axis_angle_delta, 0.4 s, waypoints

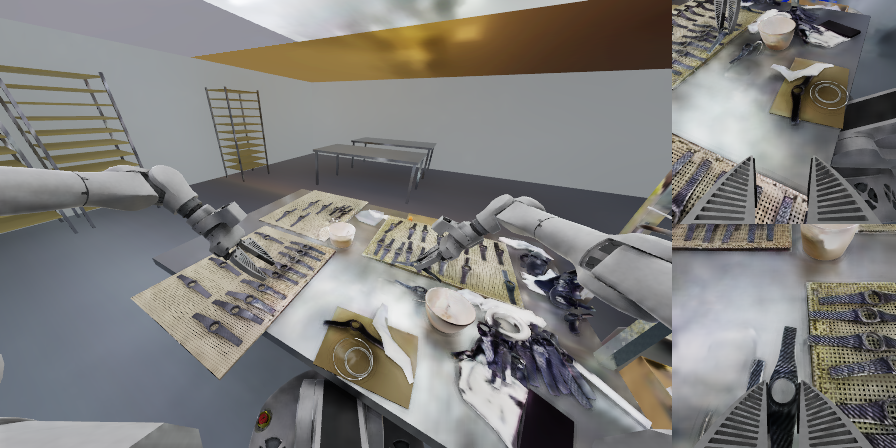R 508 -312 91, 25 50 -83, 89 -46 0, 31. L 345 226 193, -5 -67 -74, -100 8 -1, 57. Base. Camera -120 25 613, 87 -1 -49, 1 -100 3

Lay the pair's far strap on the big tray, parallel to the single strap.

right position: 2.0 -7.5 2.1; rotation: 0.00 -0.04 -1.00 24.6; gripper: 2.1
left rotation: 0.77 0.62 0.14 0.1; gripper: 5.8
base: 0.0 0.0 0.0
